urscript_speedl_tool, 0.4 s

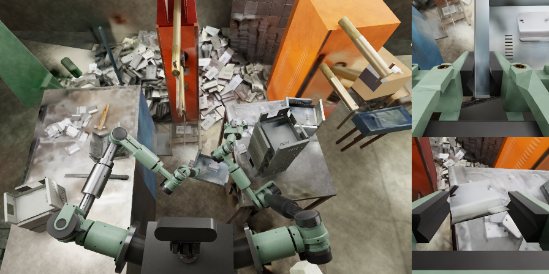R 199 1252 796, 25 56 79, 96 -23 -14, 63. L -61 1299 517, 13 89 44, 96 0 -29, 12. Camera 1385, 1 87 49, 100 -1 0

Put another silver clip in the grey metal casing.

speedl(in_tool([-0.275, -0.200, -0.340, 0.60, -0.16, -0.49]), a=5) # right
rq_move(53) # right
speedl(in_tool([0.000, 0.000, 0.000, 0.00, 0.00, 0.00]), a=5) # left
rq_move(255) # left
